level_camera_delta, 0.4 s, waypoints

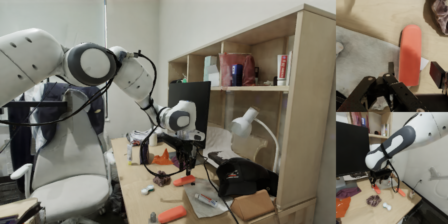R 90 392 768, 0 100 1, -48 -1 88, 57. Camera 461, 0 13 99, 100 -2 0

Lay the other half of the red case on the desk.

R496528506498500500499
